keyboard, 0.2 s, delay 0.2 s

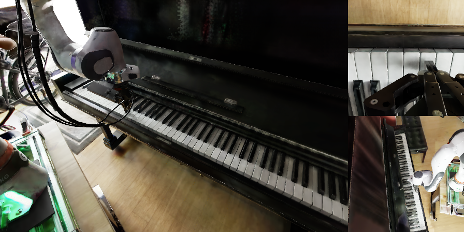R -230 513 573, 0 100 0, -85 0 53, 1. Camera 530, -3 70 72, 100 4 0

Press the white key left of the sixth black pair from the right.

> a48 f4 w29 x1
